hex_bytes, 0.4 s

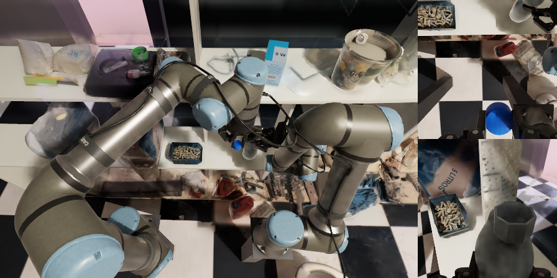R 208 943 605, -80 42 42, 46 0 89, 45. L 90 658 398, 0 100 -1, 100 0 -3, 30. Camera 1149, -1 84 54, 100 1 0

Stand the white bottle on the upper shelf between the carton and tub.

A7B45973297C7F8748F0E800800800800800800FFF
